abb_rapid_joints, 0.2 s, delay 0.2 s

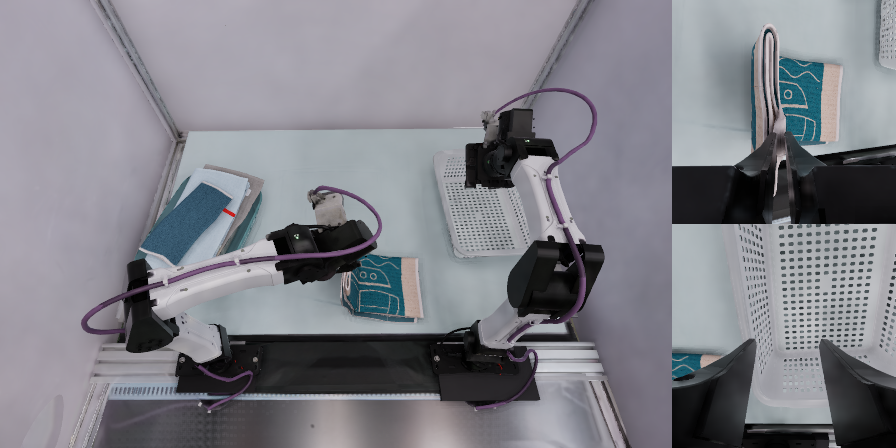R joints -6 94 88 -53 -3 -4, 384 -336 202, 54 0 -84, -1 -100 0, 56. L joints -69 86 80 -54 -32 -67, 183 -3 218, 65 -22 -73, 1 -96 29, 8. Camera -172 10 943, 51 1 -86, 0 -100 -2
T_ROB_R: MoveAbsJ [-5.9,93.5,88.3,-52.6,-2.8,-4.1], vmax, fine, tool0;
T_ROB_R: g_MoveTo 56.2;
T_ROB_L: MoveAbsJ [-69.4,85.5,79.7,-54.1,-31.8,-67.2], vmax, fine, tool0;
T_ROB_L: g_MoveTo 8.5;

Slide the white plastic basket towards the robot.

T_ROB_R: MoveAbsJ [-5.8,93.0,88.4,-52.5,-2.9,-4.8], vmax, fine, tool0;
T_ROB_L: MoveAbsJ [-63.7,73.5,56.8,-45.2,-35.7,-56.5], vmax, fine, tool0;
T_ROB_L: g_MoveTo 0.0;
